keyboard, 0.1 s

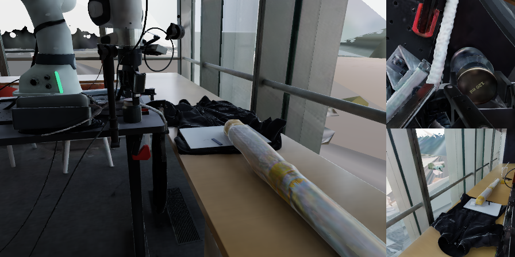R -195 184 810, 0 100 0, 63 0 -78, 49. Camera 357, 0 32 95, 100 -1 0

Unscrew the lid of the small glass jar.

> d2 r1 x34
